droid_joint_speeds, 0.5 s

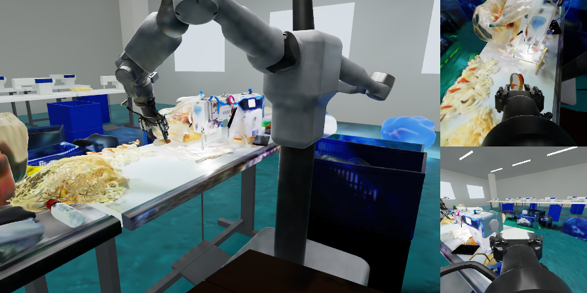R joints -117 45 98 86 52 -6 -75, 302 -561 204, 83 49 -27, 50 -87 -2, 88. L joints 78 17 -28 -106 -53 15 52, 392 322 101, 15 -45 -88, -95 -32 1, 49. Camera -383 1030 362, 56 -78 -27, -81 -58 0

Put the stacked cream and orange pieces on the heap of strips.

[0.00, 0.00, 0.00, 0.00, 0.00, 0.00, 0.00, 0.00, -0.30, 0.01, 0.22, 0.14, -0.03, 0.01, 0.14, 0.92]
